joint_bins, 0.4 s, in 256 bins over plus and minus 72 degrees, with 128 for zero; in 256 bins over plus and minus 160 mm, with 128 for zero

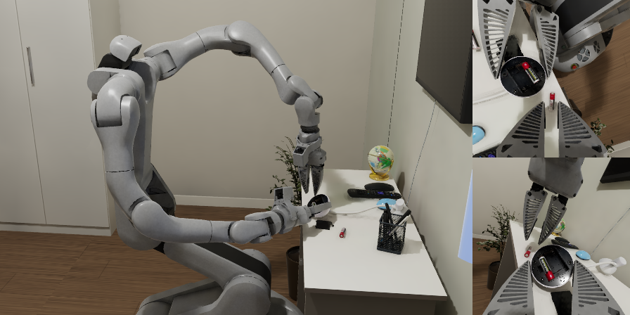R joints -79 -17 -26 -81 -8 14 29, 323 105 41, 57 81 -17, 79 -47 39, 86. L joints -31 22 142 -89 -33 21 -54, 308 193 64, 9 16 -98, -89 46 -1, 26. Base. Camera 183 -1549 817, -8 94 -34, 100 8 0

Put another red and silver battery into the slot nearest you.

128 128 128 128 128 128 128 166 130 131 127 127 133 125 128 60 128 128 128
